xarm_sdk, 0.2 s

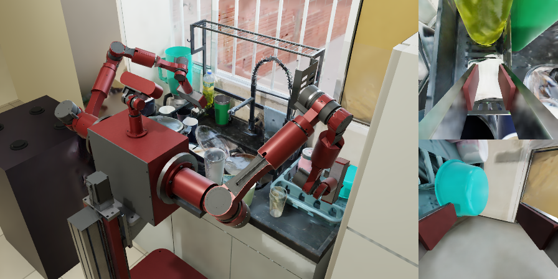R 556 -530 193, 92 5 -38, 38 4 93, 80. L 669 326 137, 53 9 -84, 0 -99 -10, 25. Camera -634 -850 1125, 63 53 -56, 64 -76 0
right.set_servo_cartesian([556.3, -530.2, 192.6, 112.2, 1.3, 93.5])
right.set_gripper_position(739)
left.set_servo_cartesian([668.9, 326.2, 136.8, -173.1, -31.7, -3.4])
left.set_gripper_position(235)

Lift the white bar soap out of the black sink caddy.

right.set_servo_cartesian([556.4, -530.1, 192.7, 112.3, 1.4, 93.5])
right.set_gripper_position(723)
left.set_servo_cartesian([670.0, 329.4, 136.8, -172.5, -31.4, -3.7])
left.set_gripper_position(222)
